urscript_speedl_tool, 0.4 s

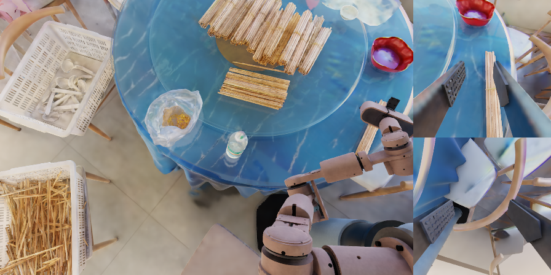R 966 846 297, 2 100 3, 100 -2 -8, 82. L 624 845 360, 45 69 57, 84 -13 -52, 40. Camera 982, -2 96 28, 100 2 0

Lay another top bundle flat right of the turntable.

speedl(in_tool([0.000, 0.000, 0.000, 0.00, 0.00, 0.00]), a=5) # right
rq_move(1) # right
speedl(in_tool([0.153, -0.212, 0.024, 0.12, -0.04, 0.08]), a=5) # left
rq_move(115) # left
